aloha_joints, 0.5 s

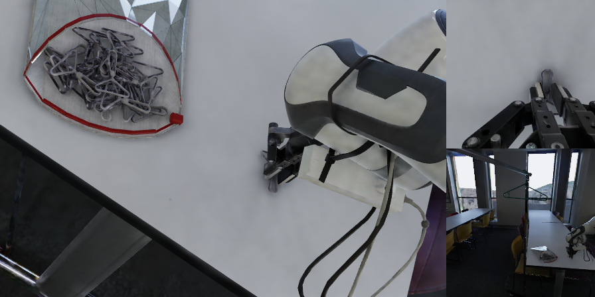R joints -28 48 -1 -92 2 140 -9, 601 -337 13, 0 0 -100, 37 93 0, 18. Camera 302 210 696, 38 -52 -76, -22 -85 47
[-0.490, 0.836, -0.021, -1.604, 0.042, 2.443, -0.161, 0.20]

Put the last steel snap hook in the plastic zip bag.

[-0.489, 0.801, -0.022, -1.615, 0.042, 2.419, -0.161, 0.01]
